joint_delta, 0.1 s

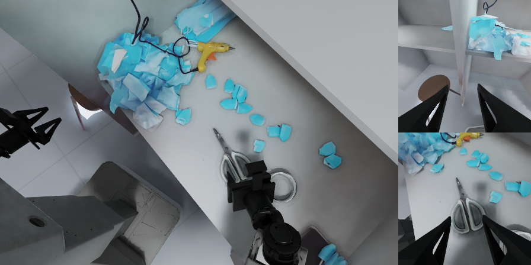R joints 27 -43 -7 112 -16 -31 43, 422 -319 56, 47 55 -69, 72 -69 -7, 63. L joints -56 34 -10 -122 19 -12 -22, 254 252 19, 94 -7 -33, -7 -100 0, 58. Torso joints -310. Base. Camera 326 -249 651, 21 14 -97, 56 -83 0

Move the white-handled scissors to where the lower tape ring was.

R486499524496512482493478 L500500500500500500500501
